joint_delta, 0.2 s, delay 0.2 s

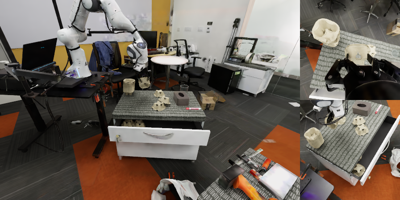R joints -6 36 5 -116 35 144 36, 563 70 189, -6 43 -90, 94 33 10, 72. Camera 817 -1062 598, -15 87 -47, 99 17 0

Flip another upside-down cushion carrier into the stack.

R487503506504503504493499
